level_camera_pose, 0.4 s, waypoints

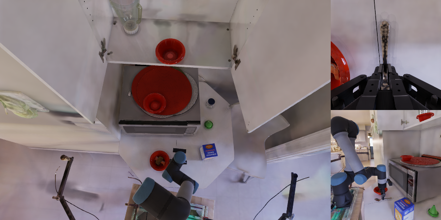R 91 1553 182, 0 100 0, 99 0 -10, 7. Camera 1596, 0 93 36, 100 0 0
R523888295500600500599500490007

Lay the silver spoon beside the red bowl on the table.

R523891295500600499599500489000
